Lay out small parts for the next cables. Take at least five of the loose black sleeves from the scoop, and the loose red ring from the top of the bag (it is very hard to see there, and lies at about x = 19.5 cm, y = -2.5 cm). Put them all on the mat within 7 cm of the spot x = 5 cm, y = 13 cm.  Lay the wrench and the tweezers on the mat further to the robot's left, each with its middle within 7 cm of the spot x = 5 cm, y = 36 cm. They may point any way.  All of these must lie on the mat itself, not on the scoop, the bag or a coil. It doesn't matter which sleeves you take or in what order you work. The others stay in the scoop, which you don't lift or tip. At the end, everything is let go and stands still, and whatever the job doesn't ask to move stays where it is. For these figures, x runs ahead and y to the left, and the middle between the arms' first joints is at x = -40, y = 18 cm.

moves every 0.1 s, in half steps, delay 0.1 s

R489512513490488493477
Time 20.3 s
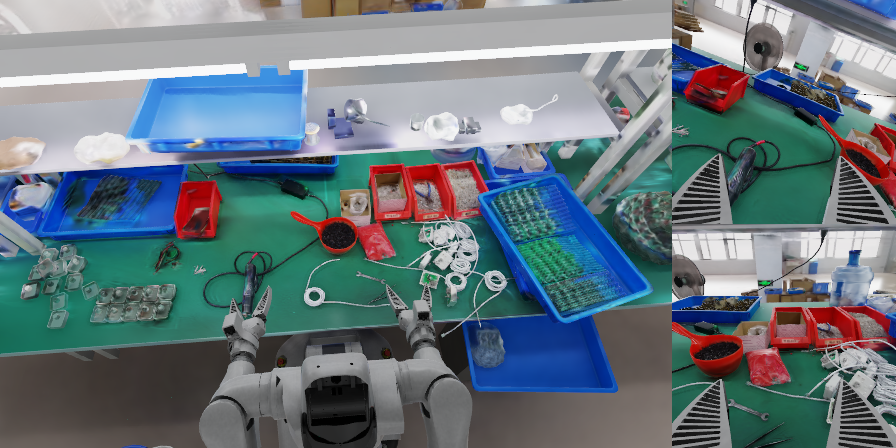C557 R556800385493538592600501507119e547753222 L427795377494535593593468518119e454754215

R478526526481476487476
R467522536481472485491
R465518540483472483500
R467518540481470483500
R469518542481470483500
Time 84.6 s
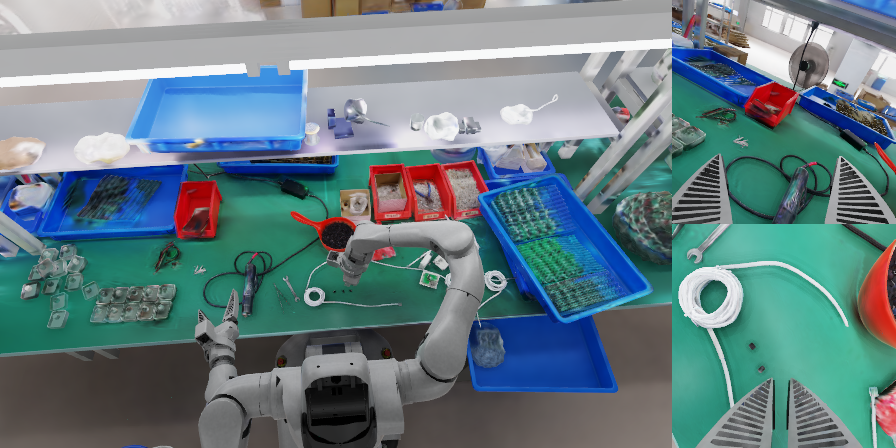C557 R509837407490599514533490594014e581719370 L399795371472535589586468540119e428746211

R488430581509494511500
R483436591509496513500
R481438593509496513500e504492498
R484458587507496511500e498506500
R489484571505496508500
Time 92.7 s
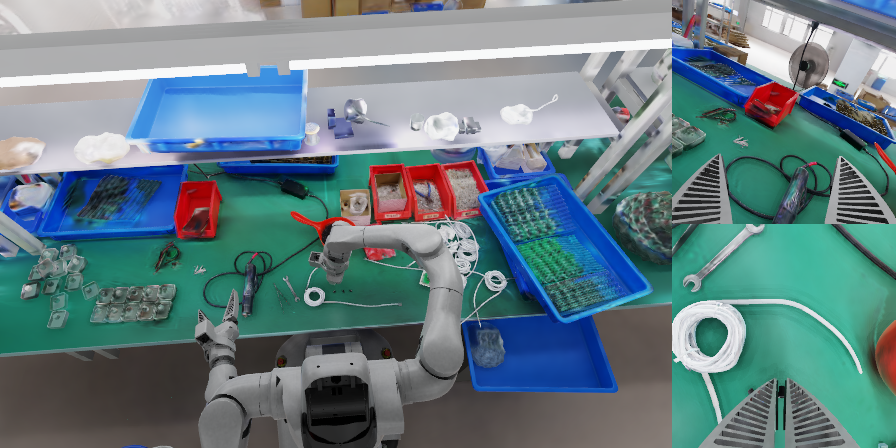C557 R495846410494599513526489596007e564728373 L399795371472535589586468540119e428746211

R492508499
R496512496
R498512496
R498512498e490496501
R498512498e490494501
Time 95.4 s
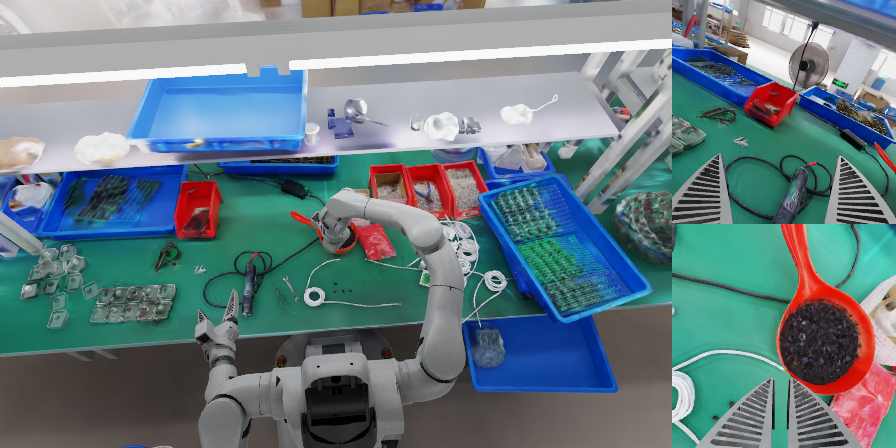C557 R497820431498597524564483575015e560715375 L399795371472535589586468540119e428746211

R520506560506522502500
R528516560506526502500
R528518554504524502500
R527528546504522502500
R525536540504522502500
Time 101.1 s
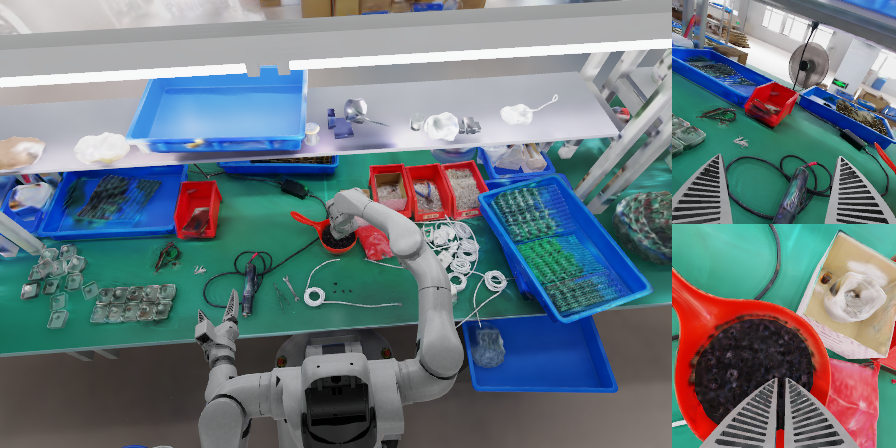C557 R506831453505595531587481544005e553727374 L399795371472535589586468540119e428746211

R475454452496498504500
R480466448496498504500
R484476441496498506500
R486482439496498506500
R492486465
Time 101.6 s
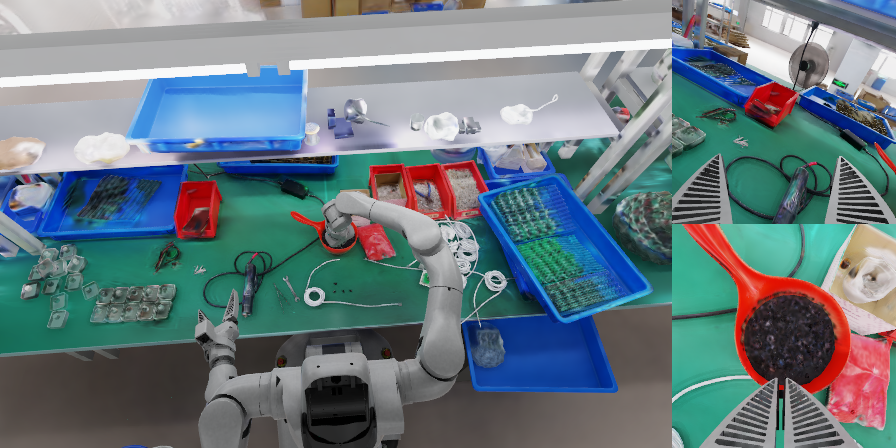C557 R501824437502597525587486547005e562721374 L399795371472535589586468540119e428746211

R498498466498500504500e522470498
R500510450496500504500e528468496
R498510444496498506500
R500524448494500506500
R504540450494500506500
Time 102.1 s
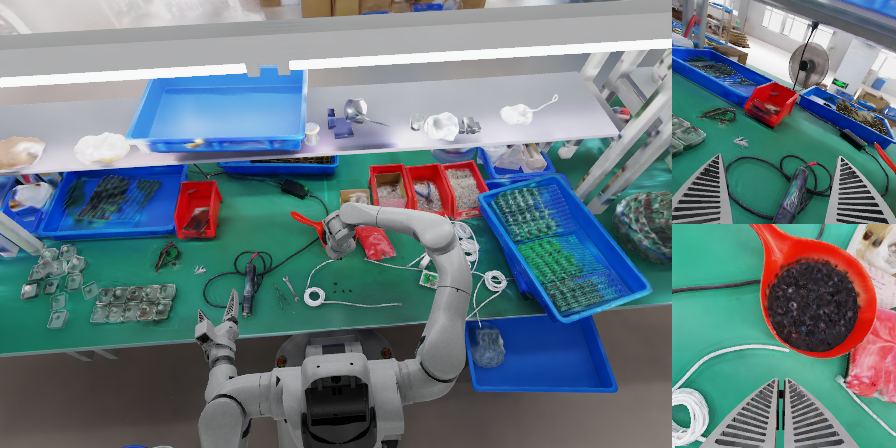C557 R501827424498598520587492549005e570717373 L399795371472535589586468540119e428746211

R502550450494500506500e516500495
R502532470e506486498
R495524490498498502500
R493536485498498504500
R501546482496498502500
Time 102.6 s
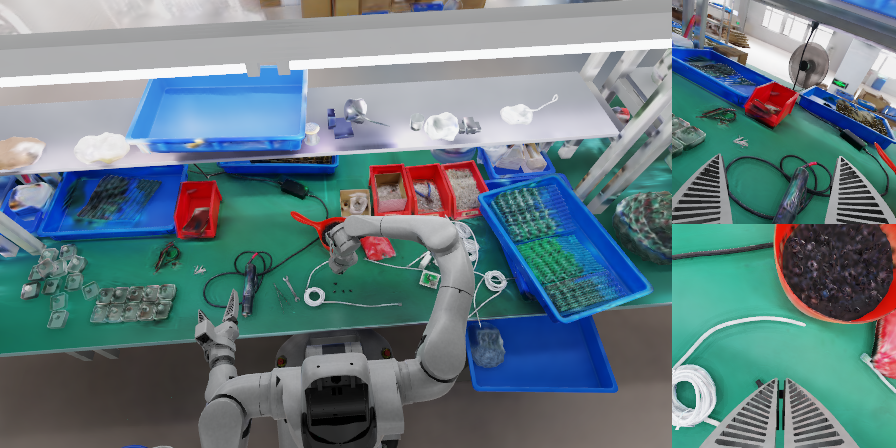C557 R502837414495599515587497549005e573719372 L399795371472535589586468540119e428746211

R499538484
R500526494498500502500
R498522498
R500520502
R500518504
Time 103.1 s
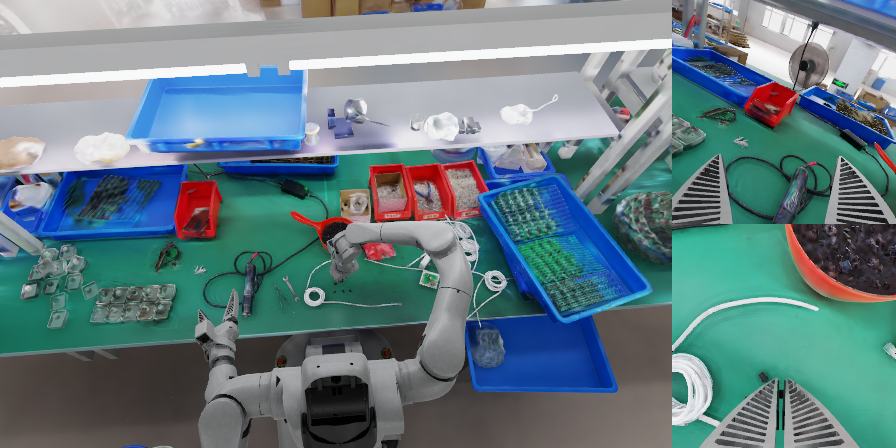C557 R502846410494599511587500550005e573723372 L399795371472535589586468540119e428746211

R500514506
R498512506
R498510506
R498510506e494496502
R500510506e494496502
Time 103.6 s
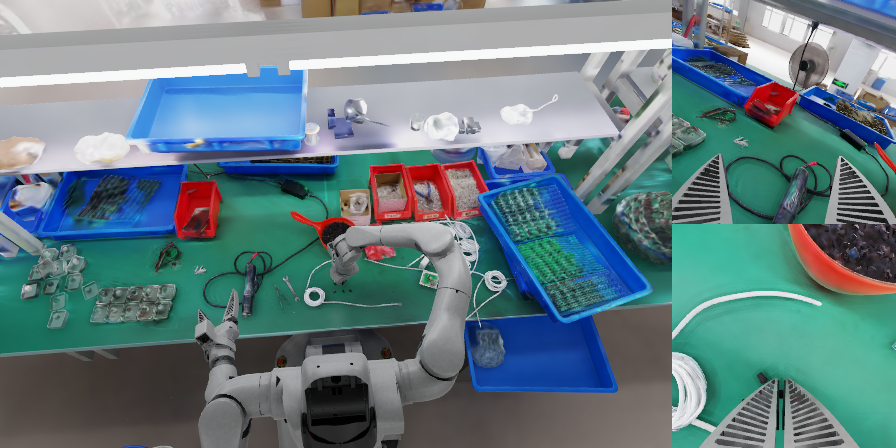C557 R502850409494599511587500550005e573725372 L399795371472535589586468540119e428746211

R495500512
R495498512504500500514
R497498510504500500510
R499496508502500500505
R500496506
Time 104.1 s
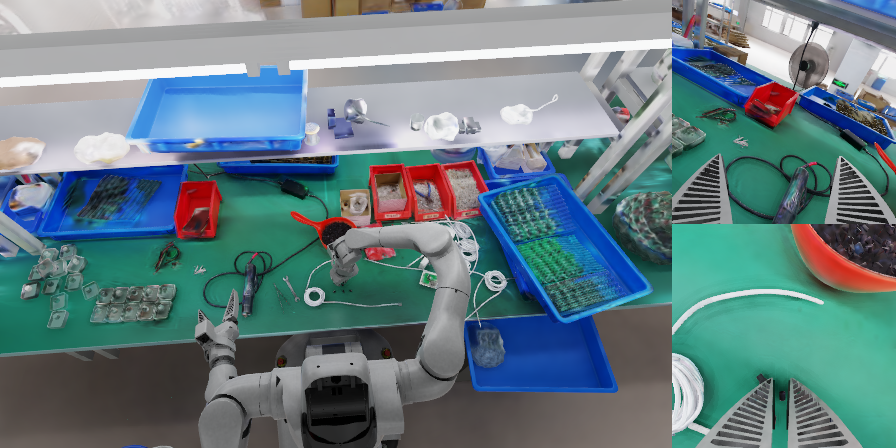C557 R502851409493599512587500550014e573725372 L399795371472535589586468540119e428746211

R499496508
R500498506
R500498504
hold
hold
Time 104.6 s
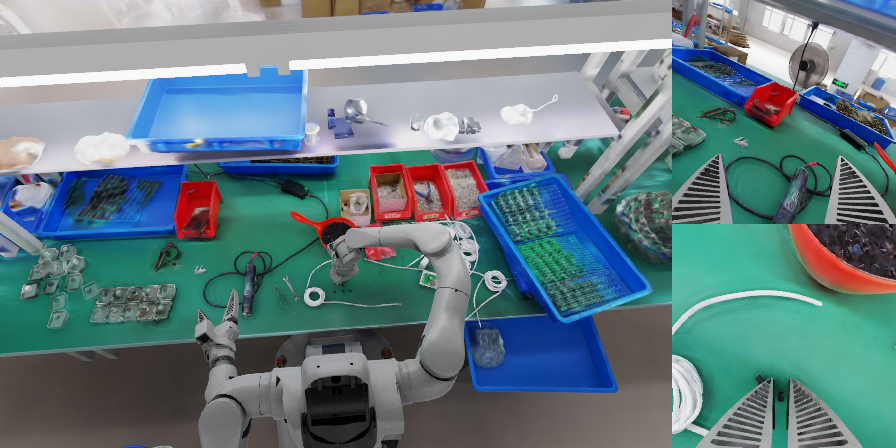C557 R502851410493599512587500549014e573724372 L399795371472535589586468540119e428746211

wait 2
R513464511502498500500
R526428524504498502500
R545438537506496504500
R553464542508496507500
R559480540506498504500
R537490521e533506486
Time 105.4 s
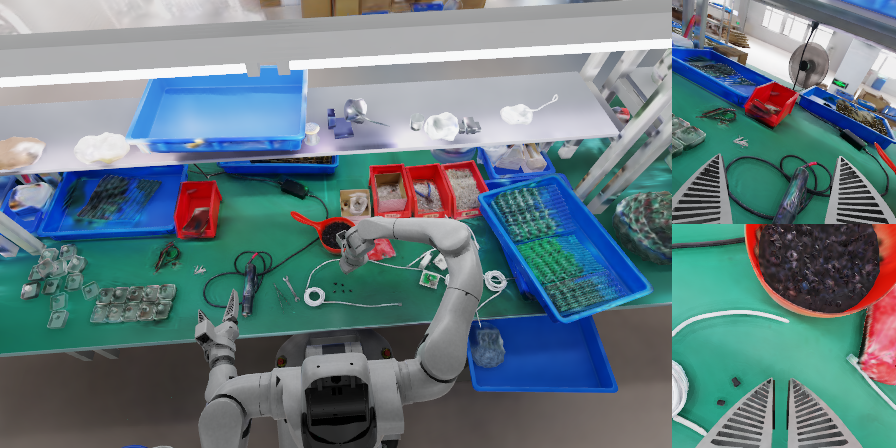C557 R509840417491598517585499552014e581718370 L399795371472535589586468540119e428746211

R538492525504498504500e533510484
R552498532504496504500
R564498537504498504500
R540496525
R542498525504500504500
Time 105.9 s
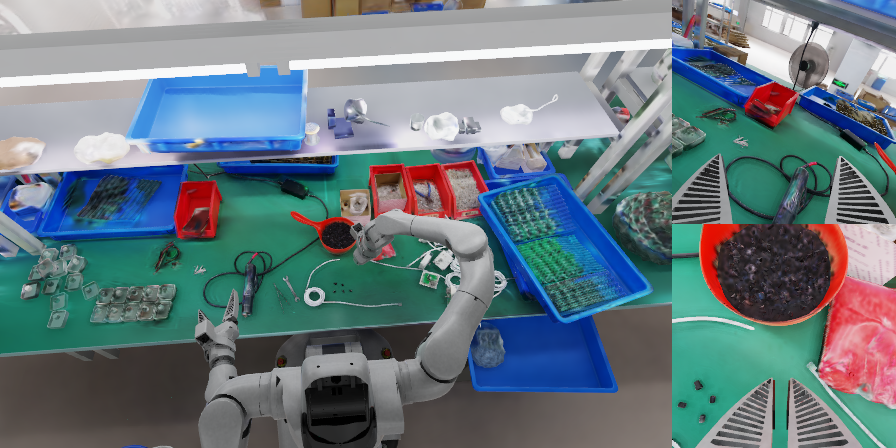C557 R522838426486597521584500555014e590718365 L399795371472535589586468540119e428746211

R548500534506496504500
R554500534504498504500
R542500527502500502500
R537504521502500502500e515516489
R529508516e511518491
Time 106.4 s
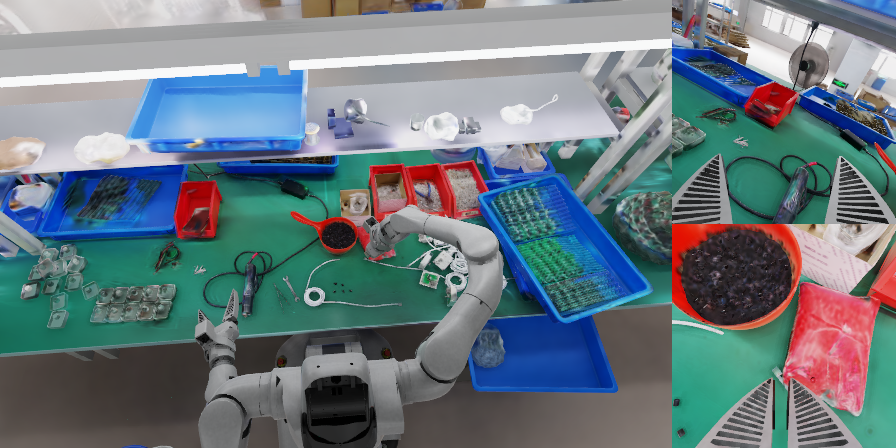C557 R532837435483595525582500557014e595719362 L399795371472535589586468540119e428746211

R526514508
R520510507
R516506507
R514508503
R512508501
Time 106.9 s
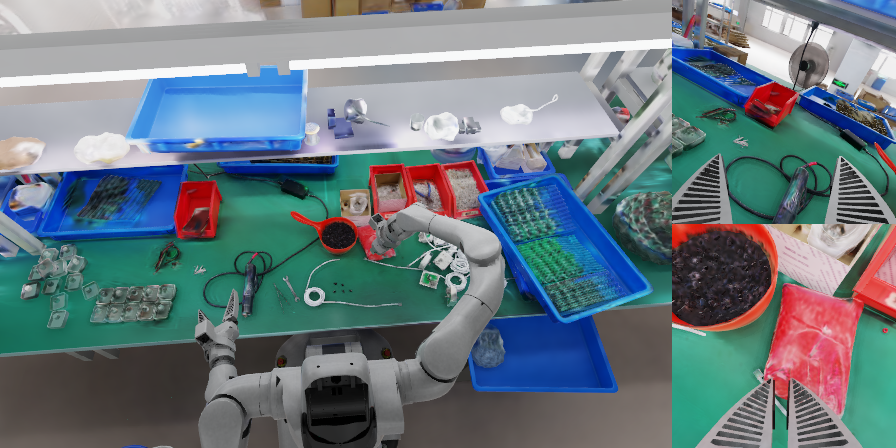C557 R536838438482595525582500557014e596721361 L399795371472535589586468540119e428746211

R512508501
R512508501500500500500
R512508501
R506506498
R502506498
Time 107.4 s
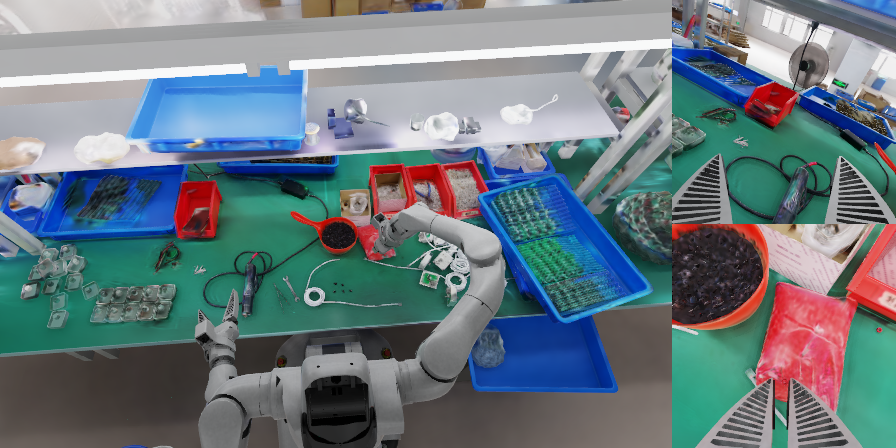C557 R539839440482595526582500557014e597721361 L399795371472535589586468540119e428746211

R502506498
R502504498
R502504498
R502504498
R502504498
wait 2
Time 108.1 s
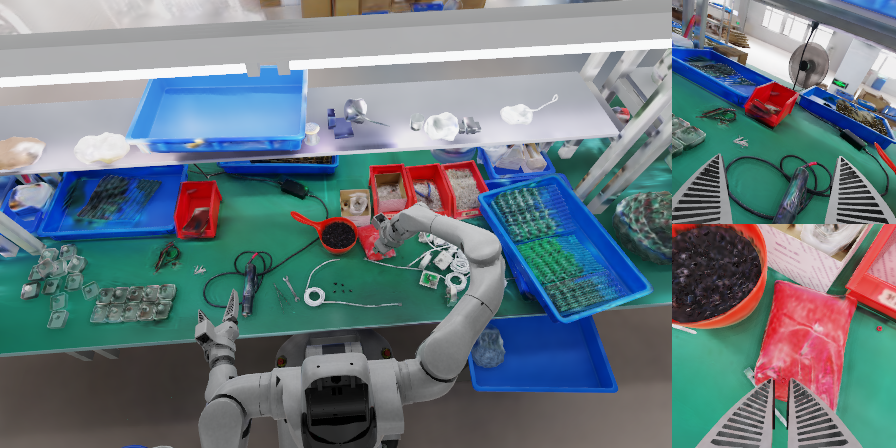C557 R539839440482595525582500557014e597722361 L399795371472535589586468540119e428746211

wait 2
R500508502
R500518504
R500514502
R498512502
R498512504
R498514502
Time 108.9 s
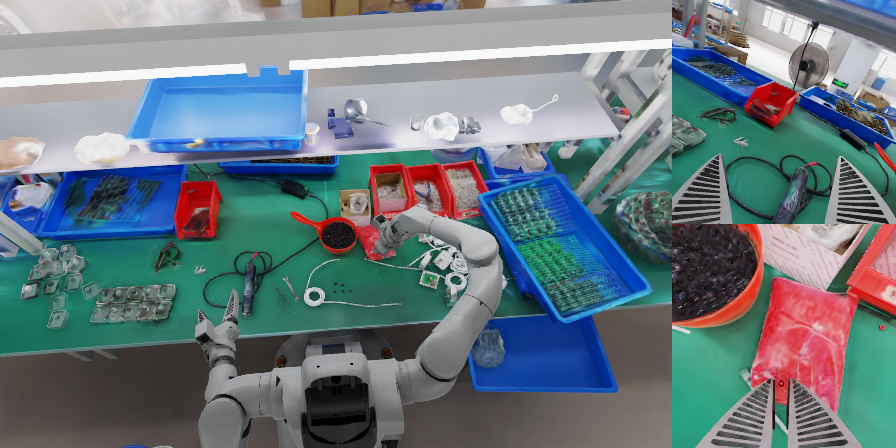C557 R539842440482595525582500557014e596723361 L399795371472535589586468540119e428746211

R498510500
R498510502
R498510502
R496510502
R496508502
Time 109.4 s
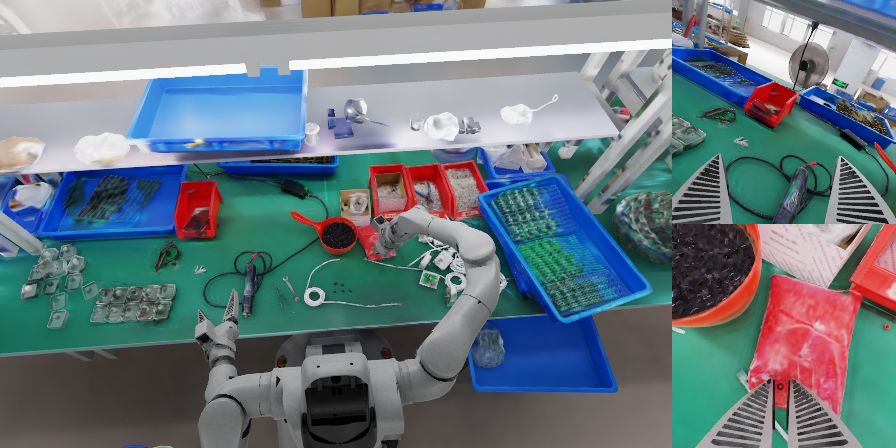C557 R539845441482595525582500557014e595724362 L399795371472535589586468540119e428746211

R498504502
hold
hold
hold
R498500500500498500490
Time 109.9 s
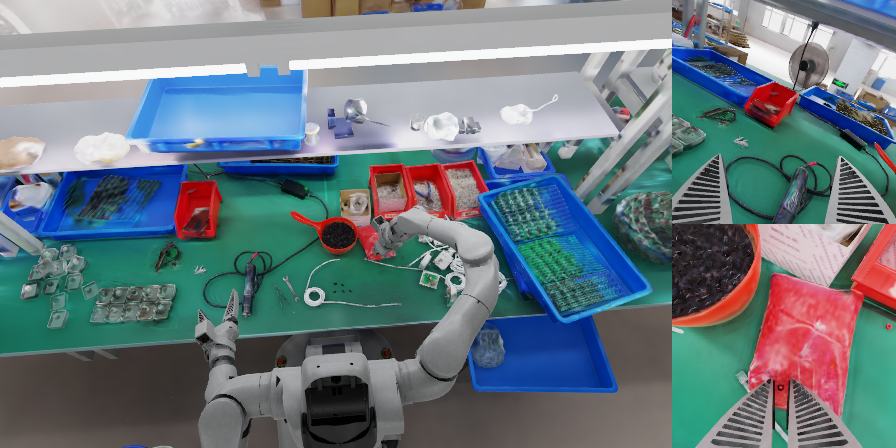C557 R539846441482595525582500557014e594725362 L399795371472535589586468540119e428746211

R498500500500498500490
hold
R504500502
R504500502
R504500502
R504500502502500500505
R504500502
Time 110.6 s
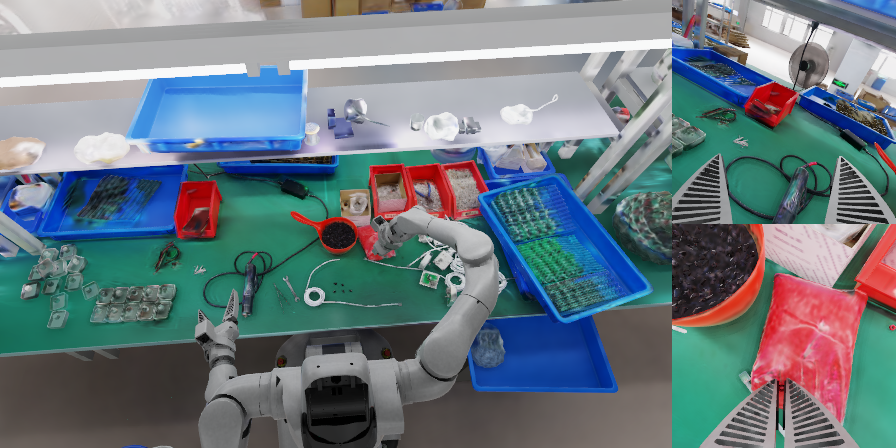C557 R538846441481595525582501558006e594725362 L399795371472535589586468540119e428746211

hold
hold
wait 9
R500474500
R498446498
R477446478496500498500
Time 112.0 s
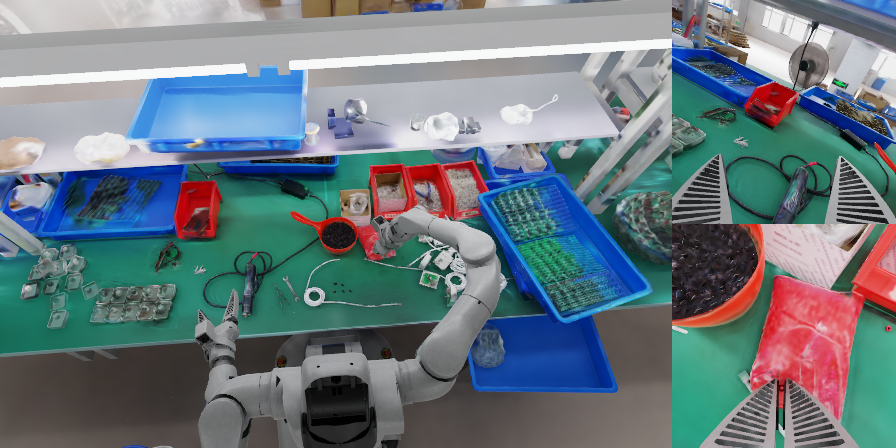C557 R539843441482595525582500558006e595724362 L399795371472535589586468540119e428746211

R457460461496500496500
R451472454496498496500
R449486452494498496500
R447498450494500494500e479510513
R442504446492498493500e475516514
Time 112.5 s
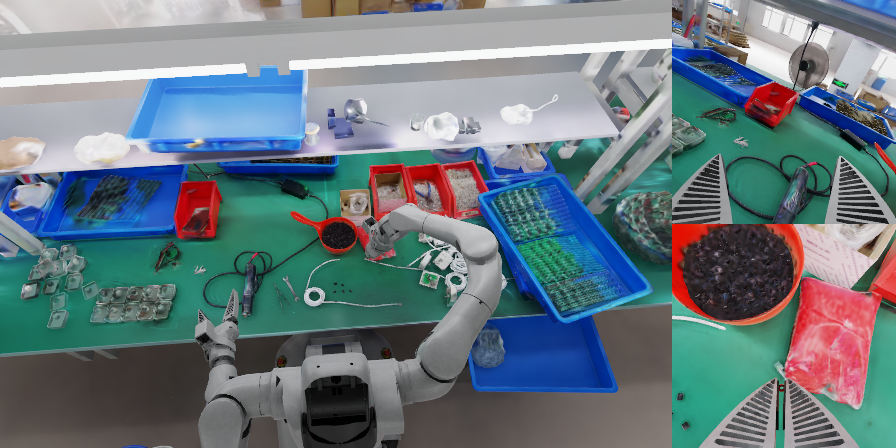C557 R530836432486596522583499556006e594720363 L399795371472535589586468540119e428746211

R465510455492498495500
R465508459494498498500
R453506451494498496500
R442506444494498496500
R460502465
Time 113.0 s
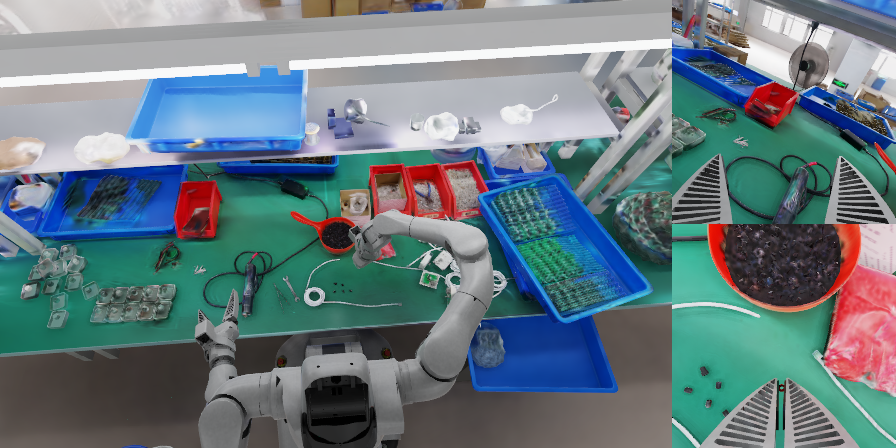C557 R520838420490598517582499557006e588722366 L399795371472535589586468540119e428746211

R468516472496498498500
R466526469494500496500
R466528468494500496500
R474524474
R483518481
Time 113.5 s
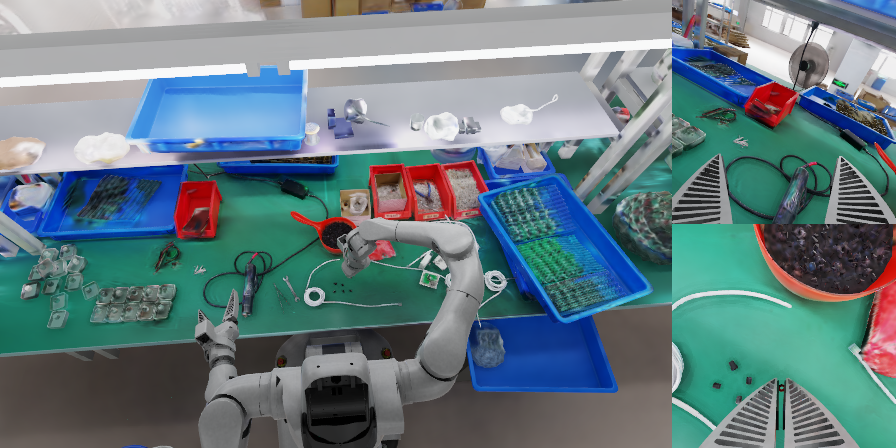C557 R512843413493599514582498557006e582724369 L399795371472535589586468540119e428746211

R491518487
R495520490
R498520494
R498516498
R498512498
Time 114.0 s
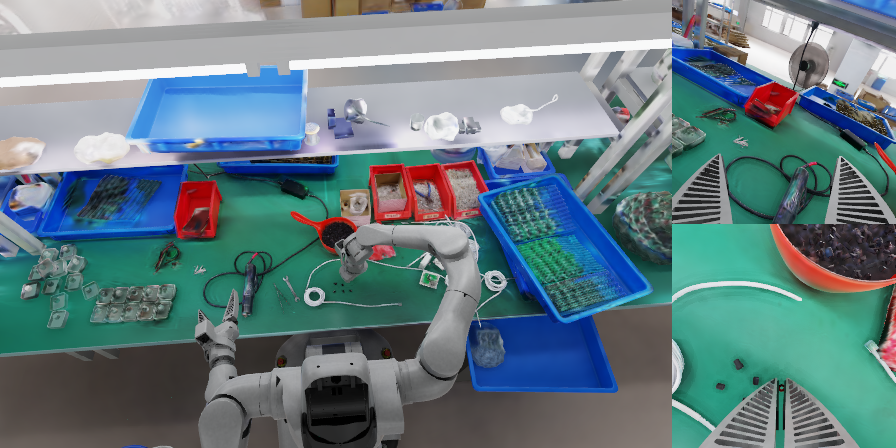C557 R510847411493599513582498557006e581727369 L399795371472535589586468540119e428746211

R498510498
R498512498
R498512498
R498508498
R498504500498500498514
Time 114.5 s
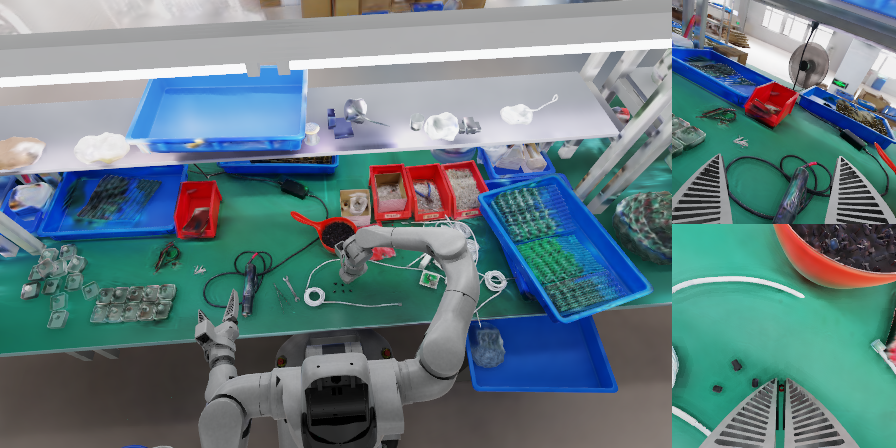C557 R510850411493599513582498557006e580729369 L399795371472535589586468540119e428746211

R498502500498500498509
R498500496498498500505
R500500494
hold
hold
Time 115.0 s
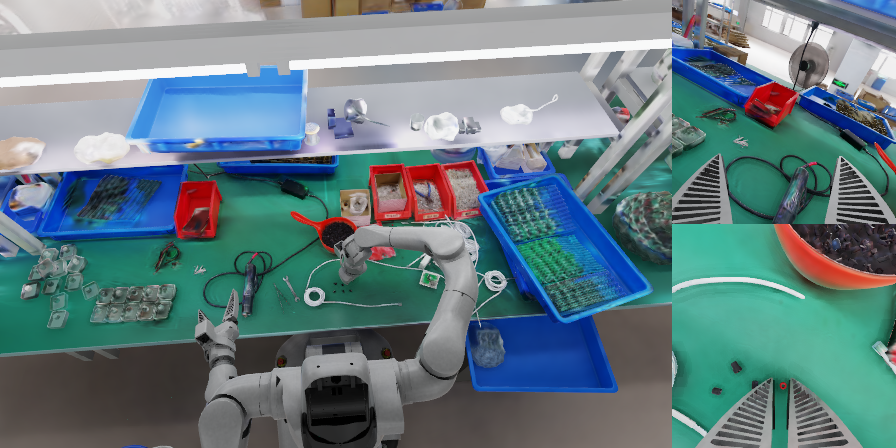C557 R510850411494599512582498557014e579728369 L399795371472535589586468540119e428746211

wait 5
R500460496
R499420492
R496398474502502500535
R497396454502500500535
R496404442502500502518
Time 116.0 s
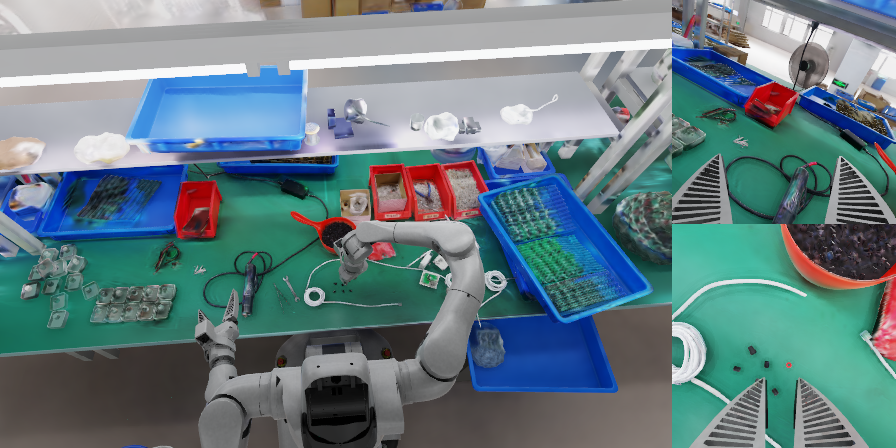C557 R510839406494599511582498557031e582722369 L399795371472535589586468540119e428746211

R496412440
R496446466e517452491
R498478496e502470498
R498492506
R496498502
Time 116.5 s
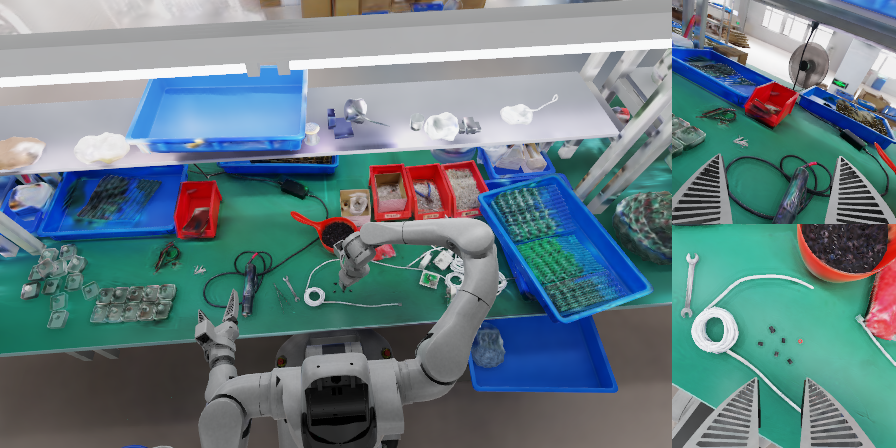C557 R510823395494599512582498558048e589711366 L399795371472535589586468540119e428746211

hold
hold
hold
hold
hold
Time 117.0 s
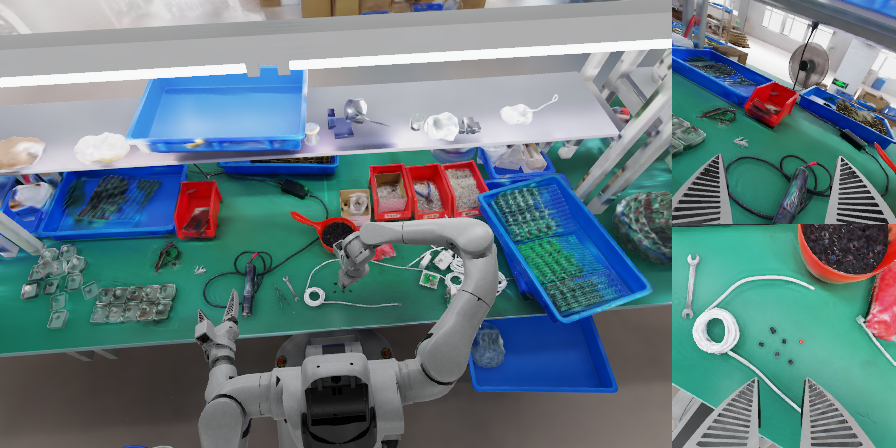C557 R510823395493599512582498557048e589710366 L399795371472535589586468540119e428746211

hold
hold
hold
hold
hold
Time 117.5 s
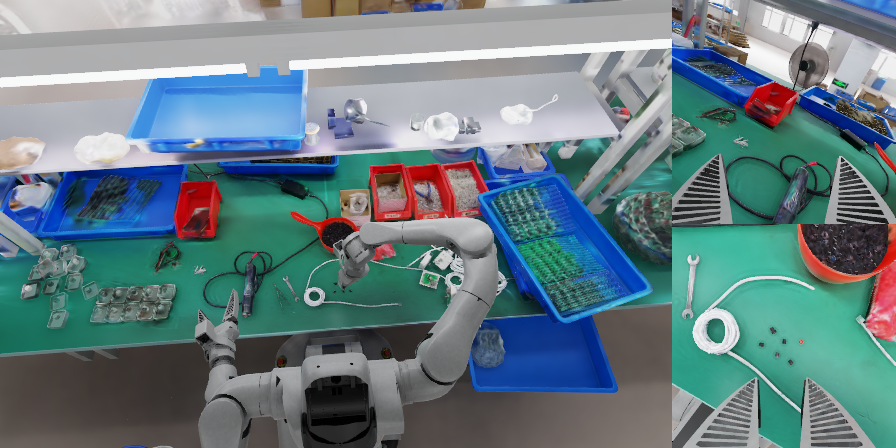C557 R510823395493599512582498557048e589710366 L399795371472535589586468540119e428746211

hold
hold
hold
hold
hold
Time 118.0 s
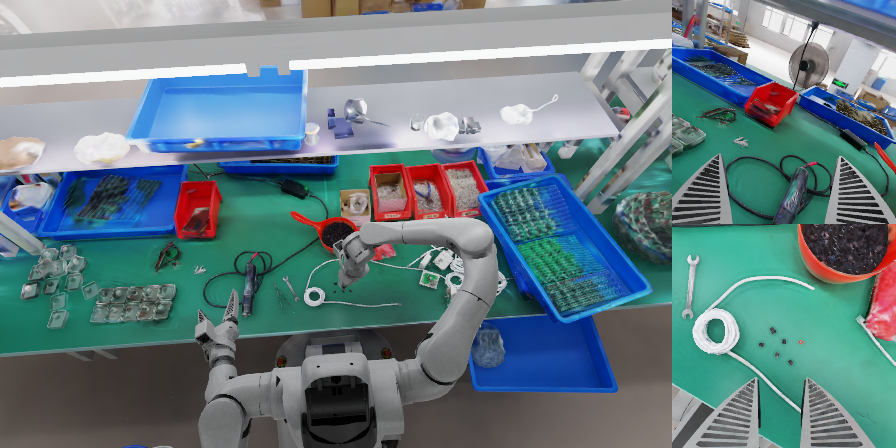C557 R510823395493599512582498557048e589710366 L399795371472535589586468540119e428746211

done
